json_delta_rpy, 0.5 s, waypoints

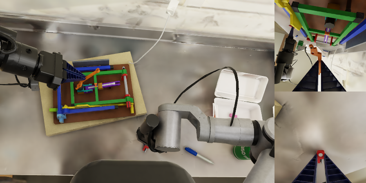R 227 -152 14, -1 0 -100, -48 -88 1, 18. L 422 97 181, -1 -80 -59, 96 15 -22, 8. Camera 142 10 878, 32 -13 -94, 1 -99 14

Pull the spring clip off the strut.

{"right": {"position": {"x": 0.9, "y": 0.7, "z": -0.7}, "rotation": {"roll": 0.0, "pitch": -0.5, "yaw": 0.0}, "grip": 0.31}, "left": {"position": {"x": 0.6, "y": -1.1, "z": -0.1}, "rotation": {"roll": 0.0, "pitch": 0.1, "yaw": 0.1}, "grip": 0.00}}
